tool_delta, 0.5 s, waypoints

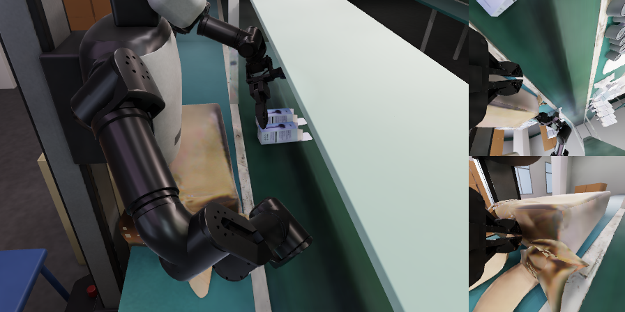R -92 758 707, -62 49 61, 34 87 -36, 3. L 105 669 1121, 6 62 -78, -44 -69 -58, 3. Camera 818, 0 58 81, 100 0 0

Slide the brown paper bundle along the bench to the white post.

R511477503501500500501 L500500500500500500501
